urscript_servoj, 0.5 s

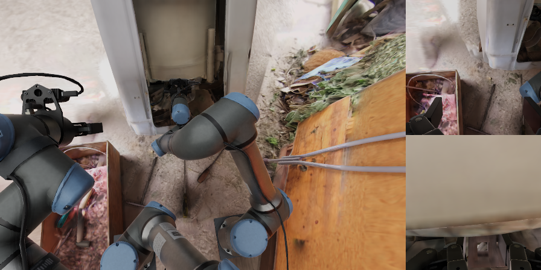R joints -58 -137 -107 32 60 20, 763 -47 336, 89 -3 -45, -6 -100 -6, 39. L joints -46 -54 -111 -85 70 41, 374 258 672, 47 -4 -88, -4 -100 2, 88. Camera 74 -4 1242, 38 -13 -92, -16 -98 8
servoj([-1.0083, -2.3830, -1.8615, 0.5637, 1.0522, 0.3417]) # right
rq_move(142) # right
servoj([-0.8026, -0.9353, -1.9440, -1.4862, 1.2149, 0.7236]) # left
rq_move(0) # left

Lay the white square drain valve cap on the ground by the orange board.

servoj([-1.0128, -2.3946, -1.8455, 0.5612, 1.0560, 0.3388]) # right
